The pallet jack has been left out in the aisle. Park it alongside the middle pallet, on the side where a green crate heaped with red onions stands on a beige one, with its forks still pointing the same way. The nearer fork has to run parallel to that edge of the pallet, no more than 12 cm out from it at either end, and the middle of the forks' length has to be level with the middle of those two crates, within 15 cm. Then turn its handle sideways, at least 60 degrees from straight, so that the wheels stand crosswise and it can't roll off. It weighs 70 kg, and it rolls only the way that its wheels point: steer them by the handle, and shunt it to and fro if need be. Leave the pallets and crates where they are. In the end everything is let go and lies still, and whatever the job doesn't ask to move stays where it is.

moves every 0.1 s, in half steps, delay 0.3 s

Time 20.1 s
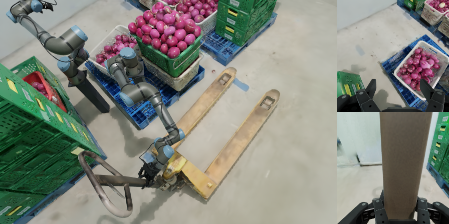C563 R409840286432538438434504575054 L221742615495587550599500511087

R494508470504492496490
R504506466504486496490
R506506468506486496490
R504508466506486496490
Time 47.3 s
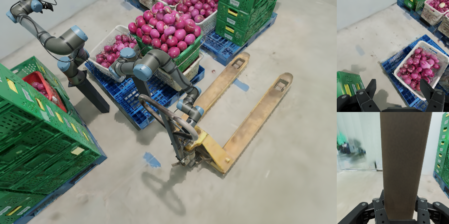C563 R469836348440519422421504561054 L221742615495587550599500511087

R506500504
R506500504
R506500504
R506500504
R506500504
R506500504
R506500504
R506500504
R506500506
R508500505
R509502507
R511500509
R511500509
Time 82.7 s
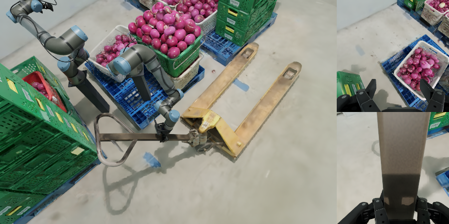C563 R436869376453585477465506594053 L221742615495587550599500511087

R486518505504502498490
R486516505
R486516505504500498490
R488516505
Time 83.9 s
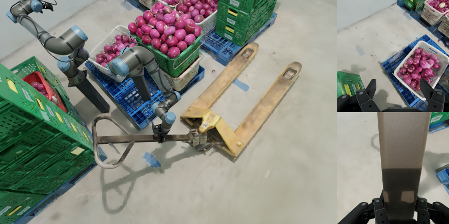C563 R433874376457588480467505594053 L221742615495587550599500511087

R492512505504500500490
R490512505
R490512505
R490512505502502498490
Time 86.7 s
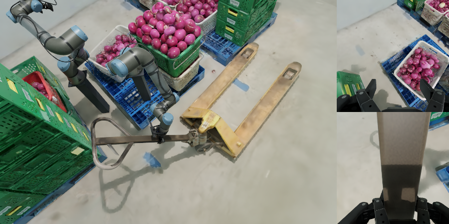C563 R431876376460590481468505594053 L221742615495587550599500511087

R488504501
R486504499
R482506499
R480506499
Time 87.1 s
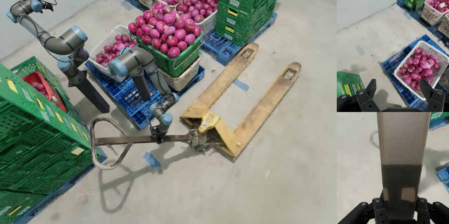C563 R430876375460590481468505594053 L221742615495587550599500511087

R480504499
R478504498
R478504496
R476504496
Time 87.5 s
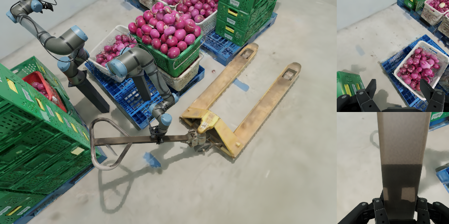C563 R428876375460590481468505594053 L221742615495587550599500511087

R474504496
R471504494
R471504494
R469504492
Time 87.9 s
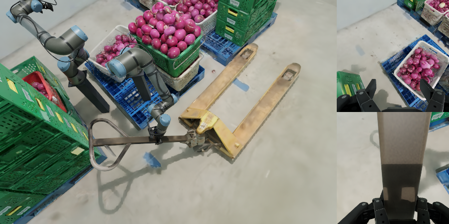C563 R426876374460590481468505594053 L221742615495587550599500511087

R500500500
R500500500500500500490
R514498505
R521500513
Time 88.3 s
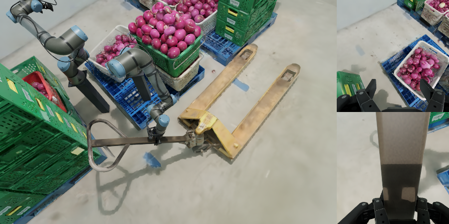C563 R424876373460590481468506594053 L221742615495587550599500511087

R519504513
R517508511
R513510511
R511510511
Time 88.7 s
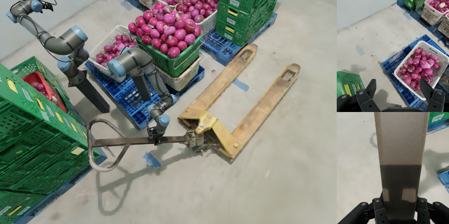C563 R424875372459589480468506595053 L221742615495587550599500511087

R511512511
R509514511
R509516511
R505518512
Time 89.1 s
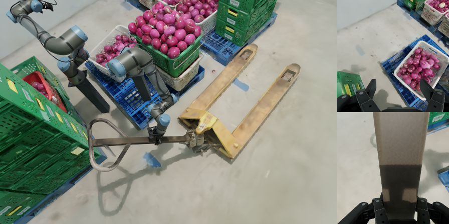C563 R425874372459589480468507594053 L221742615495587550599500511087

R507516514
R503520512
R505518512
R501524512
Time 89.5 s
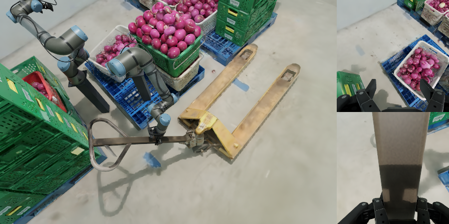C563 R426874372459589479468507594053 L221742615495587550599500511087

R505514514
R507512512
R507512512
R505512512
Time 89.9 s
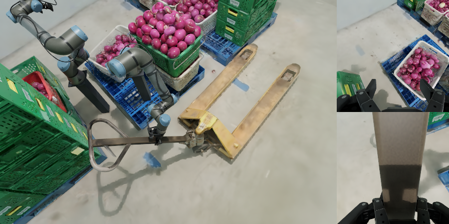C563 R426874372459589480468507594053 L221742615495587550599500511087

R505512510
R503512510
R501512510
R499512508
R497512508
R494510506
R494510506
R490510505
R488510505
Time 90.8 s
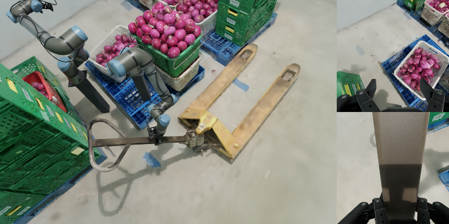C563 R425875372460589480468507594053 L221742615495587550599500511087

R486510503
R484508503
R482506501
R480506499
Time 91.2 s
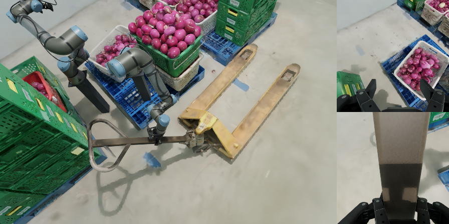C563 R425875372460590480468507594053 L221742615495587550599500511087

R478506498
R476504496
R476504496
R476504496
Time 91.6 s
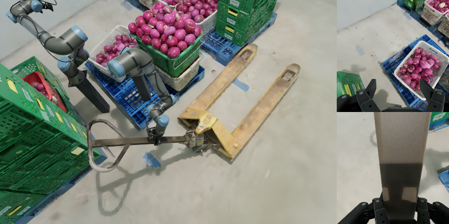C563 R424875372460590480467506594053 L221742615495587550599500511087

R476504496
R476504496
R474504496
R472506496
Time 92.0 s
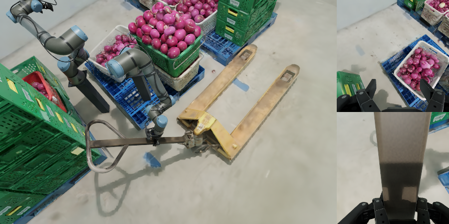C563 R421875371460590481467506594053 L221742615495587550599500511087

R471506494
R471504494
R471504494
R471504494
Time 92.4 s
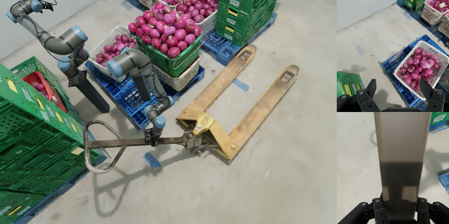C563 R419875370460590481468506594053 L221742615495587550599500511087

R467504492
R463504491
R469504492
R467504492
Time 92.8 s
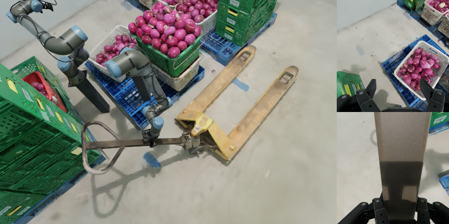C563 R415875368460590481467506594053 L221742615495587550599500511087

R467504490
R475506494
R473506492
R471504490
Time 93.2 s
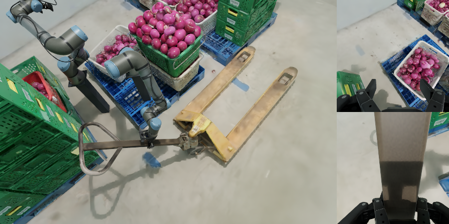C563 R410875366460590481468506594053 L221742615495587550599500511087

R475504492
R471504488
R469502486500498502490
R473504488
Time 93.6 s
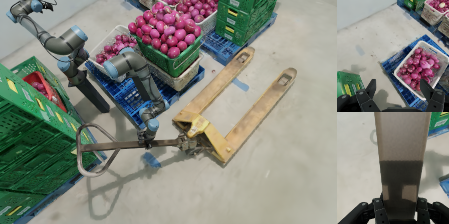C563 R406876365460590481467506594053 L221742615495587550599500511087

R471502488
R469504486
R473504488
R471504486
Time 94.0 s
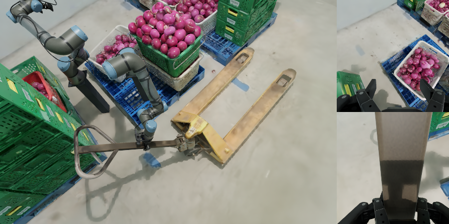C563 R403876363460590480466506594053 L221742615495587550599500511087

R469502486
R471502486500498500490
R469502486
R467502482
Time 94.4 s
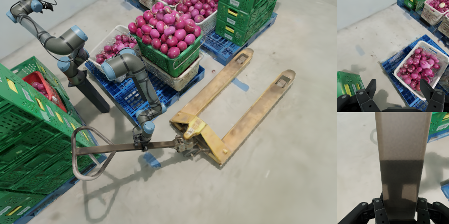C563 R399876360460590480466506594053 L221742615495587550599500511087

R469504484
R471504484
R469504484500498500490
R471504484
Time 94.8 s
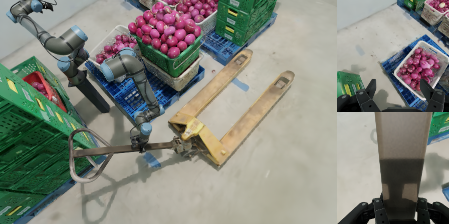C563 R395876358461590480465506593053 L221742615495587550599500511087

R469504484
R469502482
R469502482
R467502480500498502490
